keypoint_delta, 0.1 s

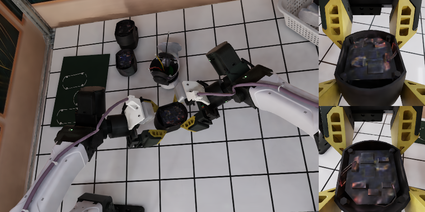R -94 739 283, -87 42 -24, -26 0 96, 60. L -151 736 266, 84 50 23, 26 0 -96, 58. Camera 877, -19 91 38, 98 20 0

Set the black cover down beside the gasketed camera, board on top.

R500500500496500517504500484 L500500500507500475493500525
